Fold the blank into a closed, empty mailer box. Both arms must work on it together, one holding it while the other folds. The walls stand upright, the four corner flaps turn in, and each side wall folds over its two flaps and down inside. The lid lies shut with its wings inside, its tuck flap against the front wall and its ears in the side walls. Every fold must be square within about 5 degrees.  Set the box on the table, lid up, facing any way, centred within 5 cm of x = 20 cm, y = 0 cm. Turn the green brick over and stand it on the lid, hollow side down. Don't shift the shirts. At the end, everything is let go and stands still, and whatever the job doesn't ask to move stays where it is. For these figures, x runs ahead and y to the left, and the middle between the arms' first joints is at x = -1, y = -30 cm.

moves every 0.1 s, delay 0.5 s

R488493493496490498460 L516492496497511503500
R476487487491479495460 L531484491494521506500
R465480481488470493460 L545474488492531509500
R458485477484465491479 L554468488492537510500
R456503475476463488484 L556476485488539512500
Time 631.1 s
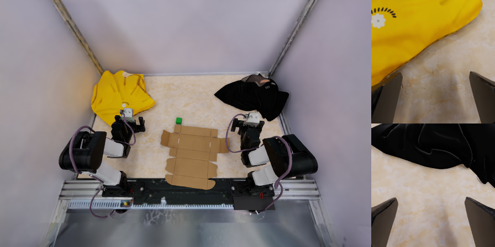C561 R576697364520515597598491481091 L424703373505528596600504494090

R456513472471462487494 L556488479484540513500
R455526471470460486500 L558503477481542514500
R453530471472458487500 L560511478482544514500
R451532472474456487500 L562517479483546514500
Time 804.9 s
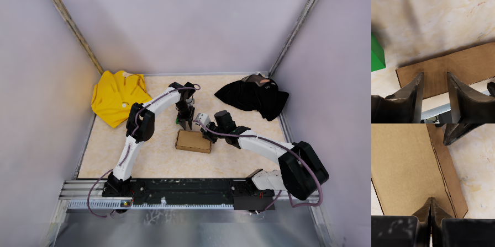C561 R518702342435567534546499589000 L500709359526594480594471485030

R506512487493500496500 L494503489495501500500
R506512487493500496500 L495502490495501500500
R506512487493500496500 L495501491496501500500
R506512487493500496500 L496500492497501500500
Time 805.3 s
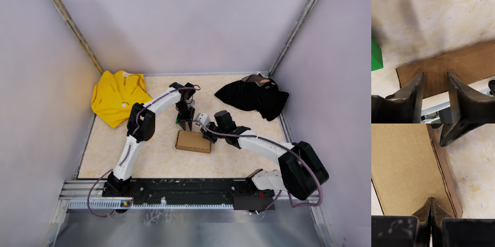C561 R518702342435567534546499589000 L500710358526594477594470485030

R506512487493500496500 L496500492497501500500
R506512487493500496500 L497500493497501500500
R506512487494500496500 L498497496
R506512488494500496500 L498497496
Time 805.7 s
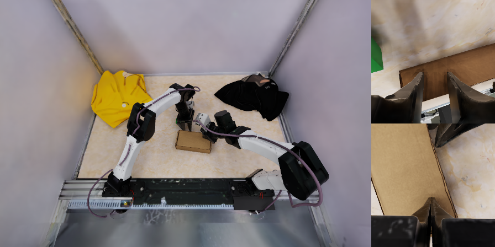C561 R518702342435567534546499589000 L499711357525594475594471485030

R506512488494500496500 L498497496
R506512488494500496500 L498497496
R506512488494500496500 L498497496
R506512488494500496500 L498497496
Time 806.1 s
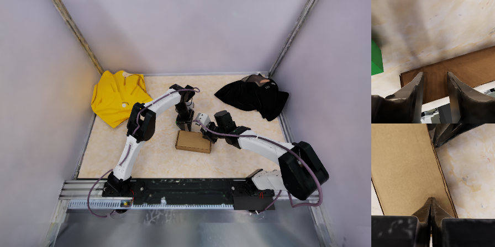C561 R518702342434567534545499589000 L499712356525593474595471486030

R506512488494500496500 L498497497
R506512488494500496500 L498497497
R506512489494500496500 L498497497
R507512489494501496500 L499497498
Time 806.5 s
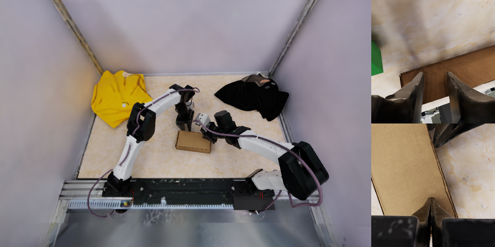C561 R518702342434567534545499589000 L499712356525593473594470485030

R507512489494501496500 L499498498
R507512490494501496500
R507512490495501496500
R507512491495501495500
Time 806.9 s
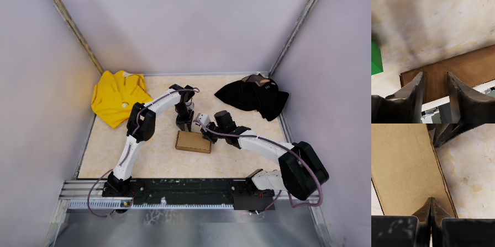C561 R518702342434567533545500589000 L498712356525593473594470485030

R507512491495501495500
R507512491495501495500
R507512491495501495500
R507512491495501495500 L502497505501500497500
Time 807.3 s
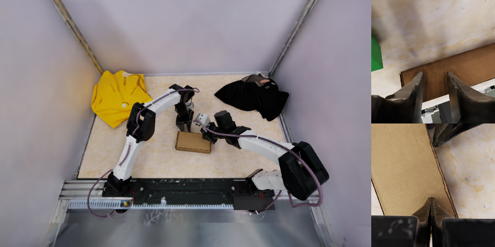C561 R517702341434567533544500590000 L498711355525593472594470486030

R508512491495501495500 L503493510502499495500
R506500492496497497500 L503490514502499493500
R505488492498493498500 L504487518503499492500
R504477493499489499500 L500469521516502490530
R502466497502487501500 L495455524529506489530
R518468495504485501540 L490442524539509489522
R532470494506483502540 L490435532547510489500
R546476490507481502540 L477454539549509488500
R550480486507479501519 L463478541546508488500
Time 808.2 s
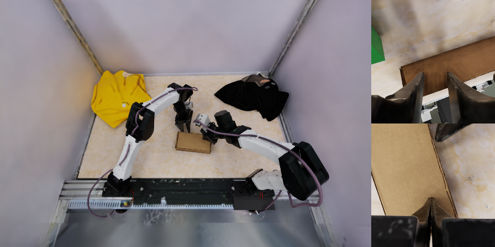C561 R518702339433569528541502591000 L497709355527591470594467487034

R529494490507481502515 L450495542544506488500
R509506495508485503507 L447494551546506487500
R493517501509488504500 L451487554549507485500
R490527504508492504500 L455478553550509484500
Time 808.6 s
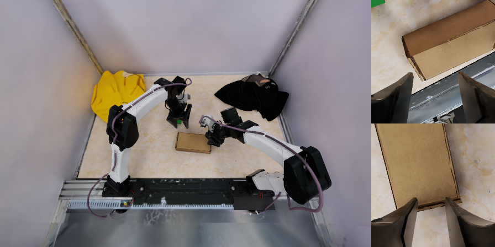C561 R527699336434573517532506595040 L492688353536593491588463470060

R482523513509495504500 L456474551550511483500
R473515521511497504500 L454472549550511484500
R474502524513498505500 L453470546550512485500
R481494524512500504500 L451469543550513486500
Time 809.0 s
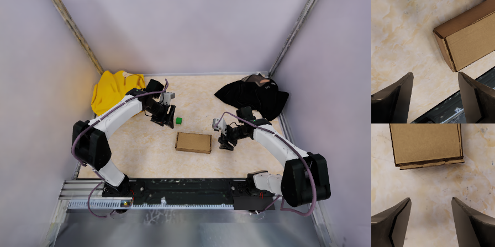C561 R539701331433574509521507598056 L472686353545588516583466456060

R489490523511502504500 L450466540550514487500
R492489520509501503500 L449464537551515488500
R493490517508501502500 L467468531541513492500
R493490515508501502500 L486474524531512497500
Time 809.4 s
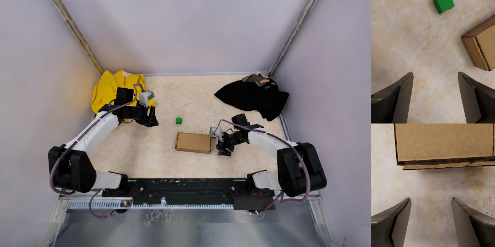C561 R536712328433574503515510598056 L454683358557570543577472442060

R494491514507501502500 L501481520521510500500
R495492512506500501500 L503489517514507501500
R498493509505500501500 L500494516510504501500
R499495506503500500500 L499497515508502501500
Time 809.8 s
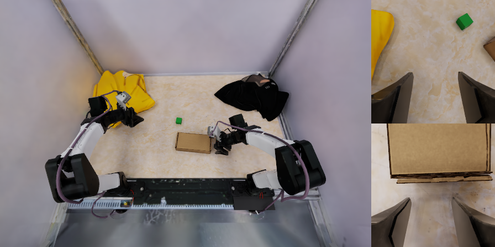C561 R534712330432573506515506599056 L436679364567542561572483432060

R500495505 L498497514508501501500
R500497504 L498494512508501502500
R500498502 L498492509507500502500
L499495506504500501500
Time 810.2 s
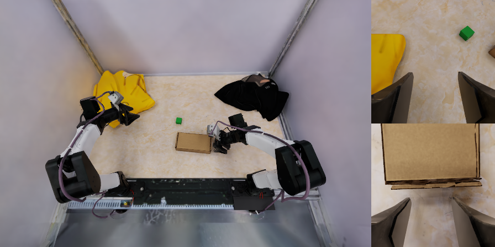C561 R533711332430571509515503599056 L434674366573530561566492425060

R501501498 L499496504
R501501498 L499498503
R500501498
R500501498
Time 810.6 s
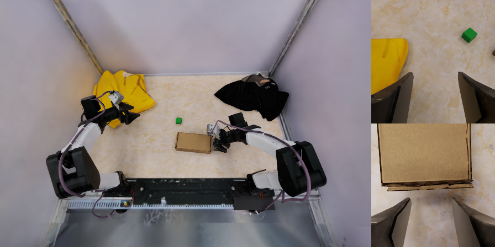C561 R533710334430571511515500599056 L434674369574528561565495424060

R500501498
R500501498
hold
hold
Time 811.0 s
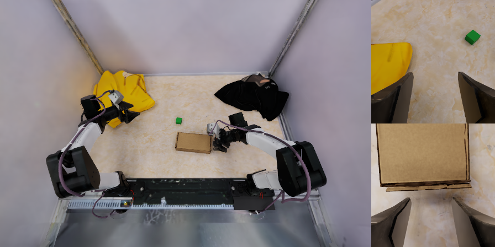C561 R533710334430571511515500599056 L434673370574526562564498424060

hold
hold
R497501499500498500500
R494502499500496500500
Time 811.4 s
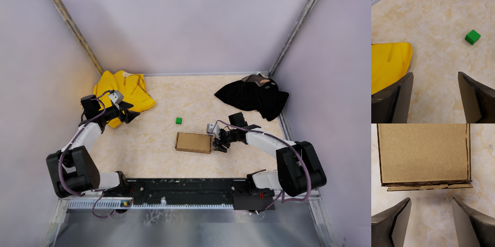C561 R533710334430571510515500599056 L434673370574526562564498424060

R485501502500493500500
R479502506500492500500
R471502508500491500500
R468502509500492500500
R461501510501493501500
R457500511501494501500
R467501510501497501500
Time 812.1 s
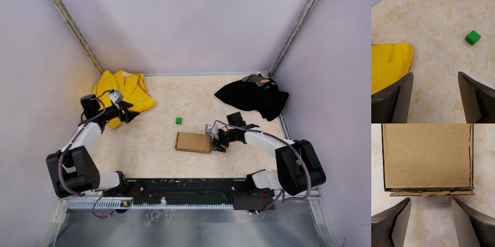C561 R530710334430571508511501599056 L434673370574526562565498424060

R466501509501499501500
R464501508501500501500
R462500507501499501500
R457500507
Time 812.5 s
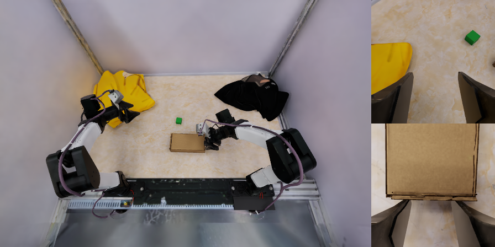C561 R519710335430572499500502600056 L434673370574527562565498424060

R457500508501500501500
R456501508501500501500
R453501507
R453501505501501501500
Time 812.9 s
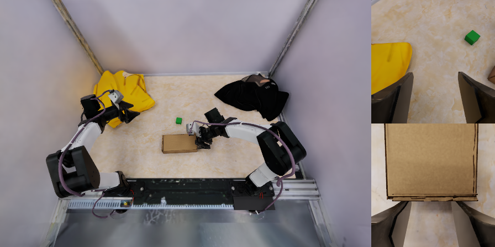C561 R508710336431572495495502600056 L434673370574527562565498424060

R452501505501501501500
R451501504501501502500
R452501505501501502500
R454501504
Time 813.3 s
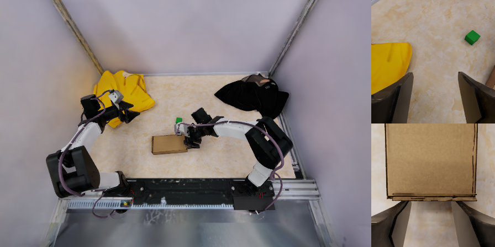C561 R495710336431572493491502600056 L434673370574527562565498424060

R453501504501501501500
R453501502
R459502502500501500500
R462504500499501499500
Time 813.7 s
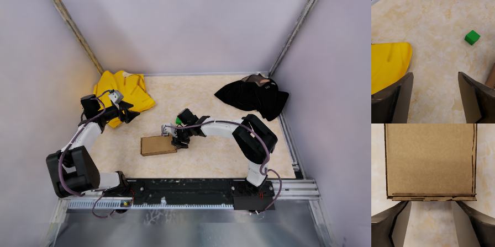C561 R480710336431572491489501599056 L434673370574527562565498424060

R466506499
R472506499499501499500
R476507498
R481507499
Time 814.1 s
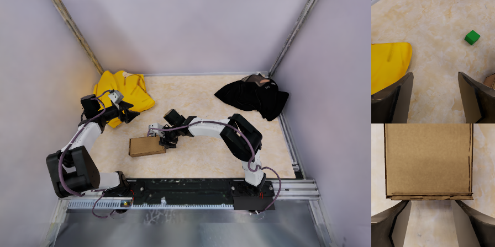C561 R465709336430571491487500599056 L434673370574527562565498424060

R481506501499501499500
R484506501
R490506501
R492506500
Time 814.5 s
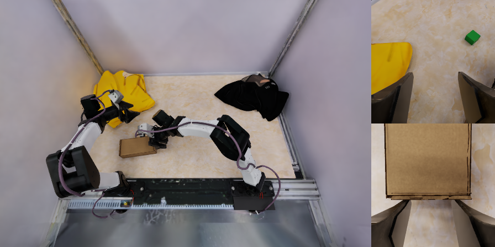C561 R453709335430571490486500599056 L434673370574527562565498424060

R492506501500500499500
R490505501
R490506500
R490506500
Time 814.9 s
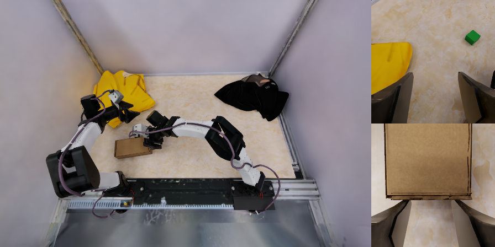C561 R448709335430571489485500599056 L434673370574527562565498424060

R492506500
R495506501
R498507501
R499507502
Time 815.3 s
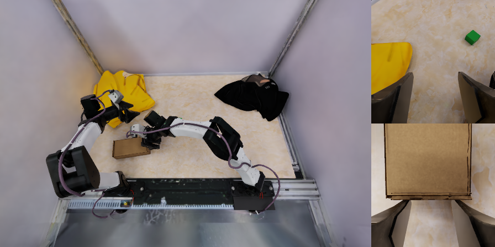C561 R445709334430571489485500599056 L434673370574527562565498424060

R499506502
R499506502
R499506502
R498503502
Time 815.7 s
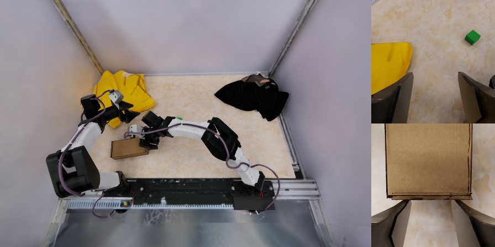C561 R443709334431571489484500599056 L434673370574527562565498424060

R498500502
R498498502
R497497502
R497497502
R498497502
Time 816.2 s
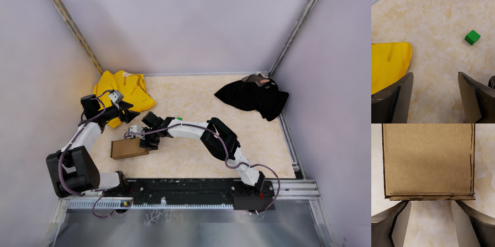C561 R444710334431572489485501599056 L434673370574527562565498424060

R499498501
hold
hold
hold
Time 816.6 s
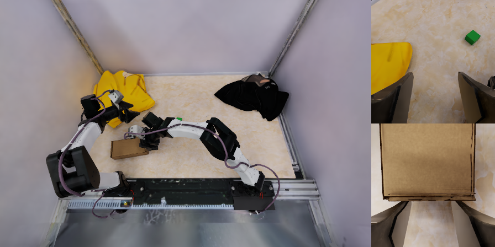C561 R443711334431572489485501599056 L434673370574527562565498424060

hold
R508494501
R515489502
R522483503
R528477503
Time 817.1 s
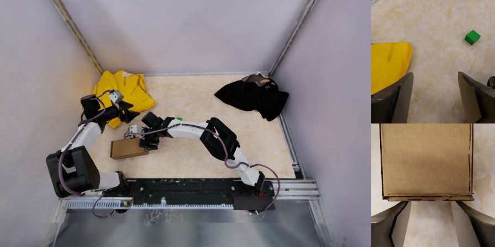C561 R443710334431571489485500599056 L434673370574527562565498424060

R538465516500502498500
R548459528501504495500
R557459536500506491500
R562461537499507488500
R562461535499506487500
R563461532499506486500
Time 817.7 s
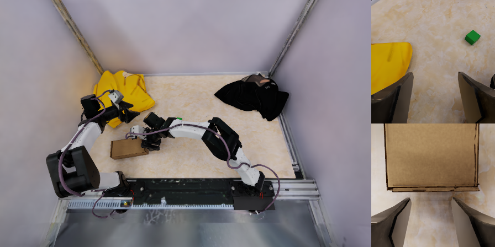C561 R446709334432572489486501599056 L434673370574527562565498424060

R557473527499505486500
R551486524499505487500
R546497521499505487500
R542505521498505487500
